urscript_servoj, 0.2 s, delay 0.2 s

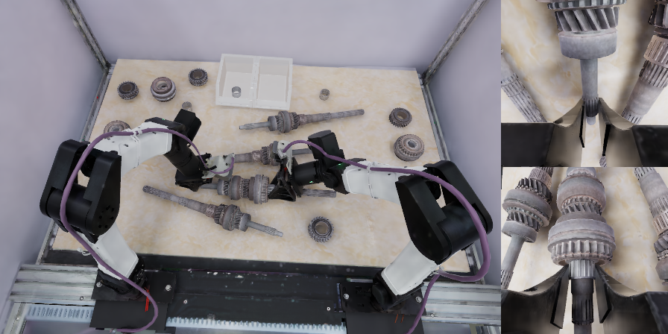R joints 27 100 46 3 -51 -30, 263 -32 49, -2 88 -47, 97 -10 -23, 34. L joints -18 102 63 -49 22 75, 277 184 26, -10 -37 -92, -99 7 8, 17. Camera -81 16 840, 46 2 -89, 4 -100 0
servoj([0.4727, 1.7486, 0.8066, 0.0536, -0.8969, -0.5235]) # right
rq_move(161) # right
servoj([-0.3171, 1.7823, 1.0954, -0.8549, 0.3882, 1.3095]) # left
rq_move(207) # left

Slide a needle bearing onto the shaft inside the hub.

servoj([0.4744, 1.7293, 0.8306, -0.0004, -0.8936, -0.5223]) # right
rq_move(97) # right
servoj([-0.3171, 1.7822, 1.0942, -0.8536, 0.3898, 1.3082]) # left
rq_move(255) # left
